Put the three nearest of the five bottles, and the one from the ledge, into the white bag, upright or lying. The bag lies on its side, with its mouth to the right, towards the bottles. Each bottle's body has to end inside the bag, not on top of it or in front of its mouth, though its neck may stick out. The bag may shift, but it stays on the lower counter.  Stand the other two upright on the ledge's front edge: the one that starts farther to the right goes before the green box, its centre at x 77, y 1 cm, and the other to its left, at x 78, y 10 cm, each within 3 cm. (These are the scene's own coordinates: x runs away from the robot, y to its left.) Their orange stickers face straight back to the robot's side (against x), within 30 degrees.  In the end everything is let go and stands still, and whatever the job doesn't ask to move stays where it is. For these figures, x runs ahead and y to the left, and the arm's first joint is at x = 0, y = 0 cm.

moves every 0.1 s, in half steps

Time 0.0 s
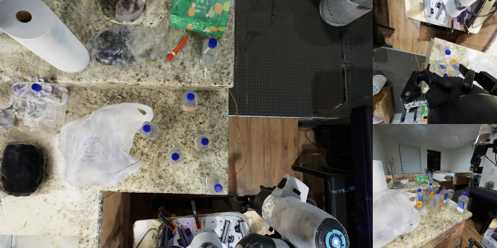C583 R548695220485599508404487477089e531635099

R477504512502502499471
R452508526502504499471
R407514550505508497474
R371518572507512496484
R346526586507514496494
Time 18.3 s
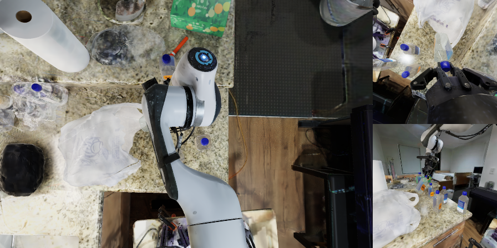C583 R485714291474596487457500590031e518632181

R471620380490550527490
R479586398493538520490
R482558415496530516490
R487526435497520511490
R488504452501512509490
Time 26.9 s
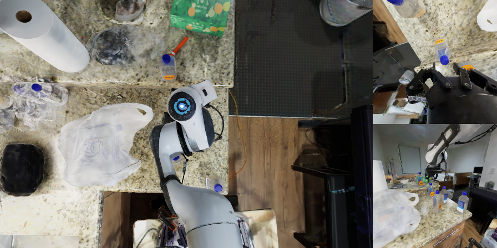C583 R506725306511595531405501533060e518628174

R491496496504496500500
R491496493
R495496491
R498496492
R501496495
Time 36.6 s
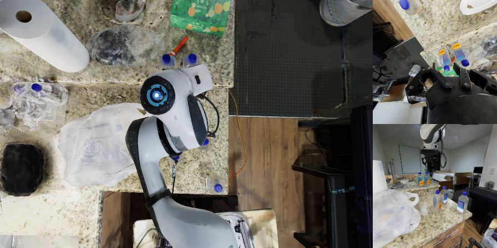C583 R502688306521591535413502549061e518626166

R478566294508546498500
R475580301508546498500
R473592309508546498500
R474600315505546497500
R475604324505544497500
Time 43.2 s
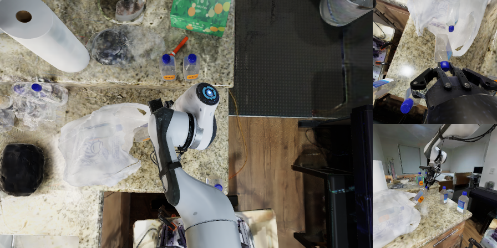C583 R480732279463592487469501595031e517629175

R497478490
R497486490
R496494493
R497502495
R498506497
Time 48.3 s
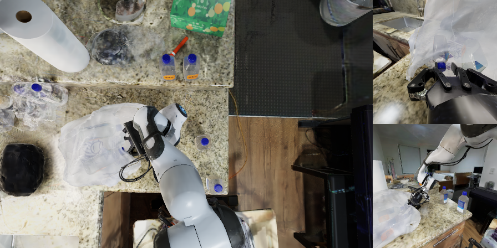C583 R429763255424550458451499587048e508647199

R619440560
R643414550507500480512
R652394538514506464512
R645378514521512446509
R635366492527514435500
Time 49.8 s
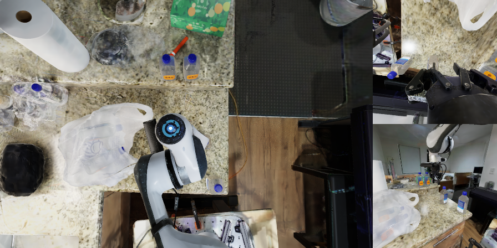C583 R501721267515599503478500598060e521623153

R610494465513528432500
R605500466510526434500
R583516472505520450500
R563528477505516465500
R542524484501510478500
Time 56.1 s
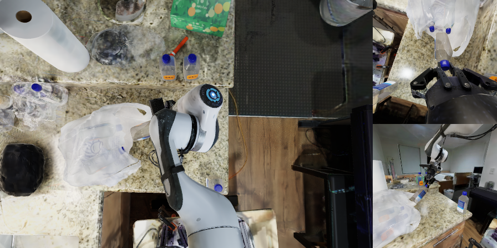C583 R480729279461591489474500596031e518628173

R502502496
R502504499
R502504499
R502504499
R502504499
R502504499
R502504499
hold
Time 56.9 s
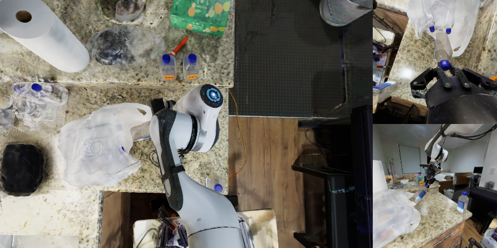C583 R480729279461591489474500596031e518628173

hold
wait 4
R494522501499500510490
R489544502496500521490
R480584505490498538490
R476614507486498550490
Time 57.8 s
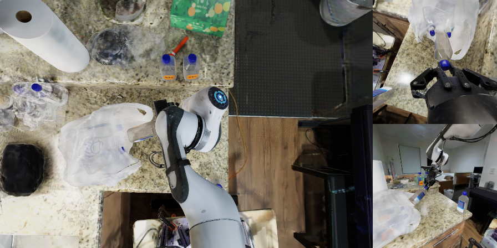C583 R478735277449585486474500596031e519630176

R454620504484496551490
R433612500485494546490
R407584497487494538490
R390558495491492531490
R383540495493492527490
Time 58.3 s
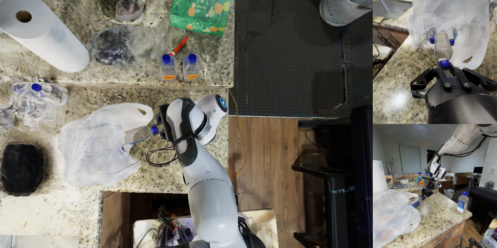C583 R464754274428566478472501596031e517638191

R387534493494494525490
R389532489493494520490
R391532485494494517490
R389532482496496514490
R387532481497496511490
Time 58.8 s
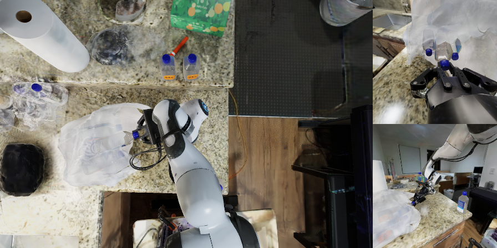C583 R443758268420554473468501595031e513643197

R389532482498498508490
R393534484499498505490
R413532491500500504490
R431530497
R459524506500500500517
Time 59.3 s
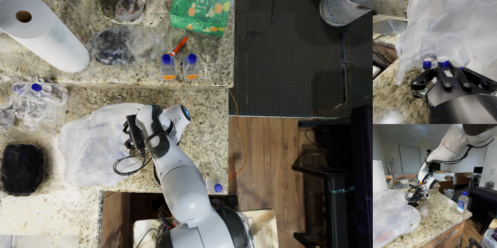C583 R426761263418549471467501594031e509647199

R479520512502500499518
R491516517501502497518
R493514516501502497510
R495514515
R495514515
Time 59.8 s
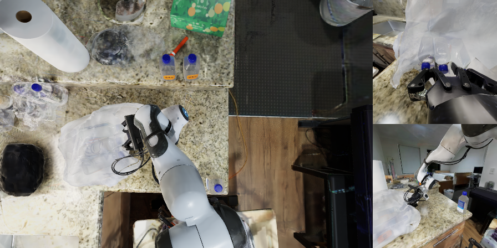C583 R425762263418548471467500594048e508648200

R495514512
R495514508
R498510504
R498504501
hold
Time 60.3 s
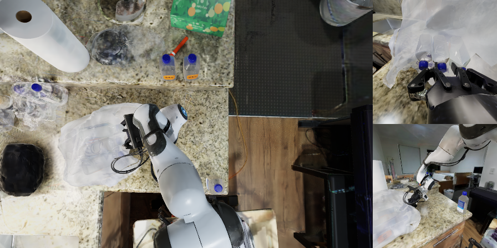C583 R424764265418550471467500594048e507649201

hold
R502496499
R502496499
R502496499
R501496497
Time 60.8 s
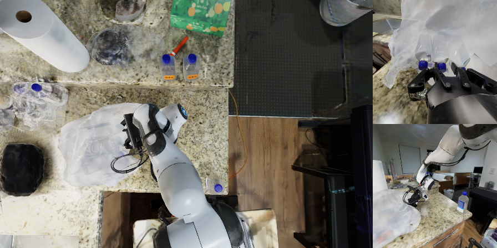C583 R424764265418550471467501595048e507649201

R501496497
R501496497
R501496497
R501496497
R501496497
R501498497
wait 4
R524488502
R549478508
R594456514501500497500
R632436515501498495500
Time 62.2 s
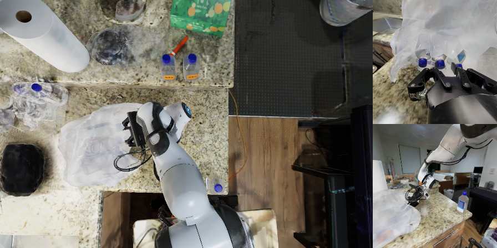C583 R430761268418551473469500595048e509646198

R658416488506500478512
R664404459512502461512
R659398423516504444509
R650396400520506432500
R647404387523506426500
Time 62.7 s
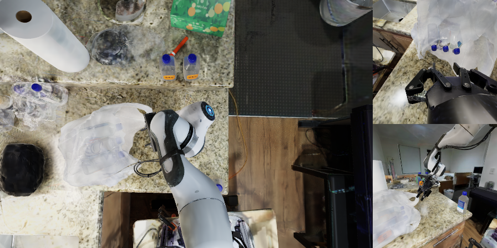C583 R460745264436574480471501596060e517631177

R647410383524508423500
R650420381524508423500
R655426385524510423500
R657434389522510424500
R659438392522510424500
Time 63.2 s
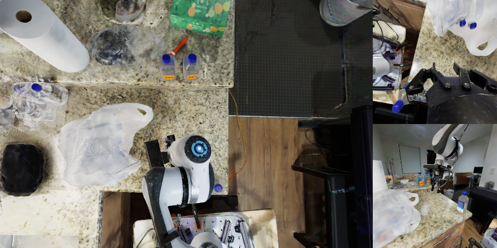C583 R487729246480598494477501597060e524623140

R663444390521510422500
R668446387519510422500
R671448388516510421500
R672448387515510419500
R655472401511508428500
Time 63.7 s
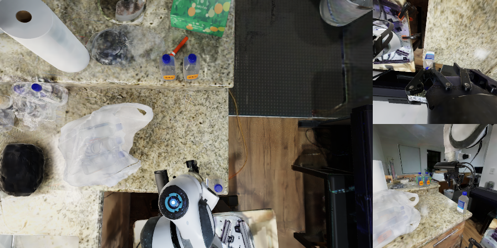C583 R514719227527596505483500598060e523629110

R635494413510506438500
R597524440506504455500
R567542460502502468500
R543534479500502481500
R528518497500500488500
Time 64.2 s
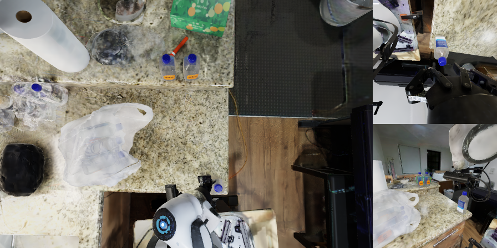C583 R527724217546588507486499599060e520636097

R522504506499498491500
R517496509499498494500
R515494510499496494500
R515494510499496494500
R512496509499496494500
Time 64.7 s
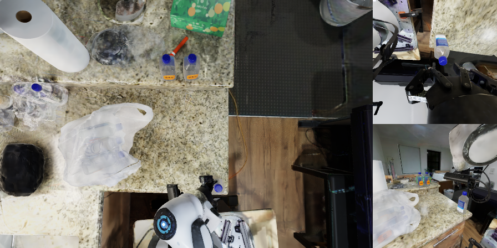C583 R529724217548587508487499599060e519636096

R508498505497496495500
R504500502
hold
hold
hold
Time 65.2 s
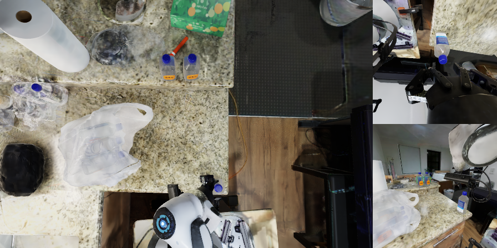C583 R530724217550586508485500599060e517636097

hold
hold
hold
R499498503
R499496503
R499496503
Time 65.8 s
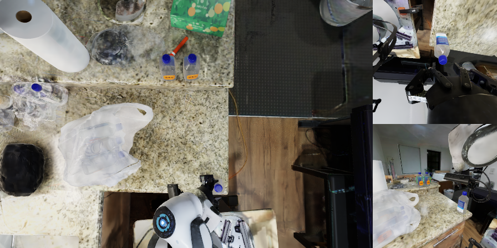C583 R530724218550586507485500599060e517636097

hold
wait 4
R503514498
R508528498
R512542497
R515554498
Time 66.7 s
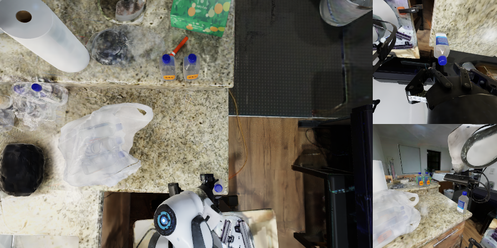C583 R530727218550587507484501599060e517635099

R516552495
R513548495
R509534495
R504522495
R502514496504502500460
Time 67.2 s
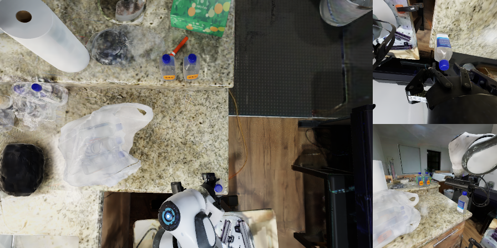C583 R532732218549587506484502599058e516634101

R501510497504502500460
R500510496504502500460
R500510496504502500460
R501508495504502500463
R500508496503500501469
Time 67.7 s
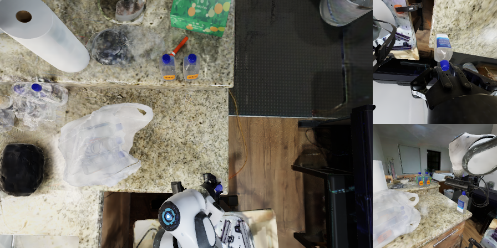C583 R532732218550587507485501599031e516634101

R499508494503500501469
R499506494503500501469
R499506494
R499506494
R497506495
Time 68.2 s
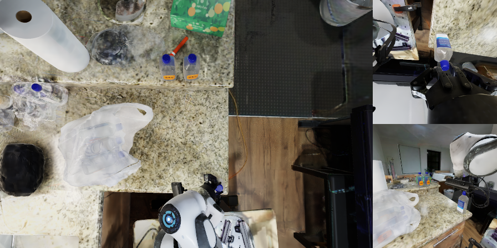C583 R533732218550586508485499599031e516635100

R497506495
R498482497
R497456499
R487422513496500509490
R477390528494500517490
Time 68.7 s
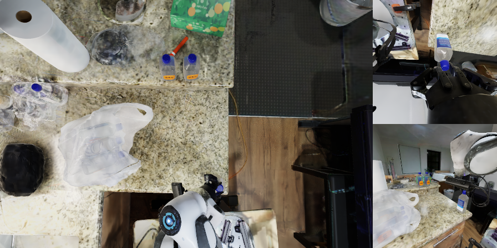C583 R533729219549587509485498599031e517635099

R449390563490500538490
R426406590486498555490
R406436616480498568490
R397462635477498574490
R390486651473498576490
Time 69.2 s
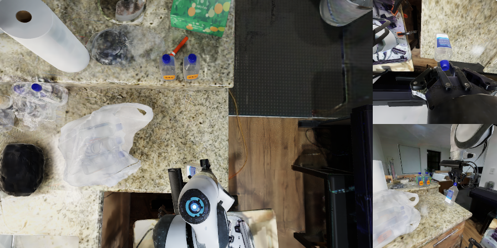C583 R519717234516599507487495599031e521629111

R387500667476496577490
R385516675478496573490
R387524678483494570490
R389536677485494565490
R391544674487494561490
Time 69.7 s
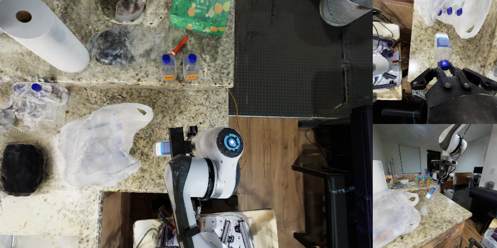C583 R499723259471596497490500600031e524623145

R402546660492494553490
R411546648495494547490
R430532621498494536490
R444518598500494528490
R462498569501492518490
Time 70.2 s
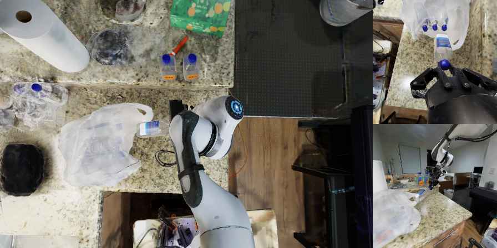C583 R487735278450586494491502600031e522627171

R474482546503492512490
R479472531503492510490
R481468523503492510490
R482468517501492509490
R484472516501492509490
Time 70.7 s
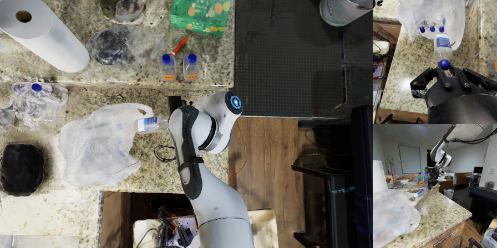C583 R486734281448585494490501599031e521629175

R488478514500494507490
R493488511500496504490
R497496506
hold
hold
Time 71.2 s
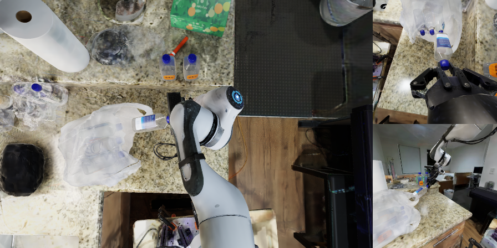C583 R484732283446584493488500599031e521629176

hold
hold
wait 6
R492520498500500512490
R482540497497500523490
R468578498496500540490
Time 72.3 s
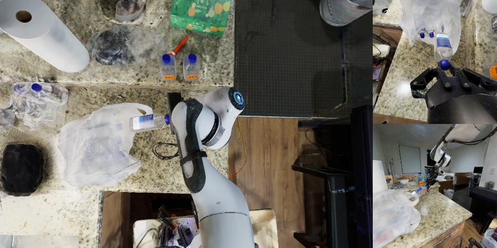C583 R482733283440580493488500599031e521631179

R461610497491500552490
R450606497491500552490
R439588499492500549490
R427554499496498540490
R419524501496498533490
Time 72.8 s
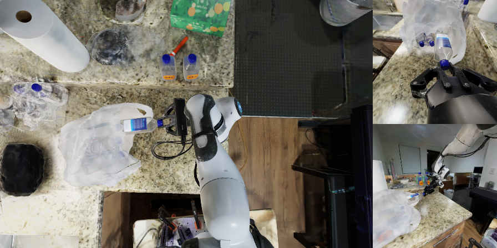C583 R471749281419557490488501599031e522638191

R418506502498498524490
R420498503498498520490
R423498499499496514490
R425502498499496510490
R424506496499494505490
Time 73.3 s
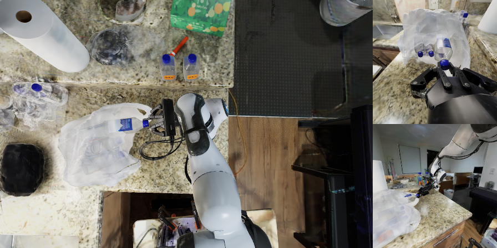C583 R456748280413548487486500599031e520641195

R421508496
R419512497500496500490
R419514497
R420516498500498496490
R421518500
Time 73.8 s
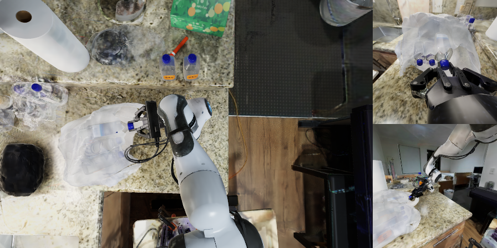C583 R440747278413546483480499598031e515642195

R422516502497500495490
R422516502497500495490
R430516504497500495490
R440518505497502495490
R461516509497504495517
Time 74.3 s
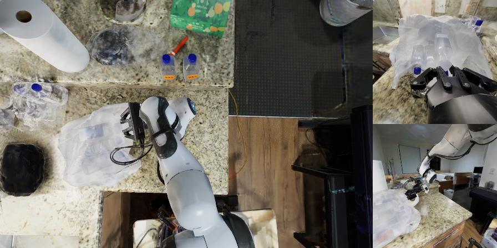C583 R427747275414547480477498597031e511644196

R479516512497504495517
R492514514497506495517
R496514514497506495510
R498516513497506495500
R499516510495506496500
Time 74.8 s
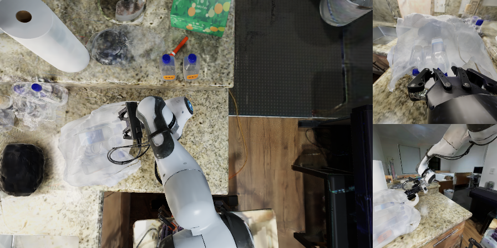C583 R426748276414547481478499597048e510644197

R498514508495504496500
R499510505
R499506503
hold
R504500500
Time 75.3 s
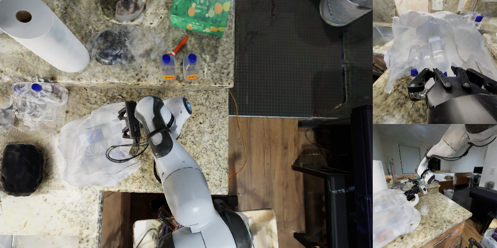C583 R425749277414548482479501598048e510645198

R506498499
R505498497
R502498496
R500498496
R500498496
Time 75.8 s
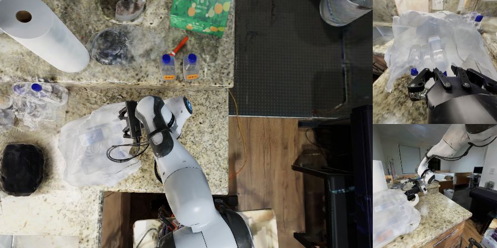C583 R426749277415549481479501598048e511645198

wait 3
R521492499
R541484499
R580470502
R613456498
R640444496501500502540
R653438491501500502540
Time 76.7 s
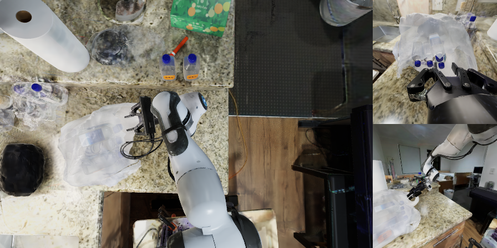C583 R442745281415549482479501598055e516643196

R648438487501500502538
R635440485501498502529
R601452482501498502520
R572464481501498502511
R536478479
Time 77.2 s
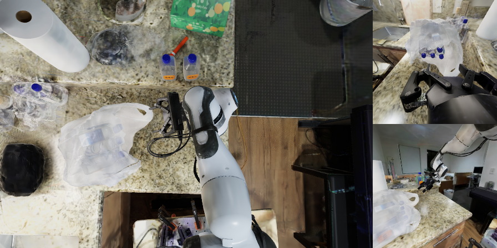C583 R465737282415549482480501598089e523639192

R513488478
R501492478
R499492479
R499492479
R499492479
R501492483
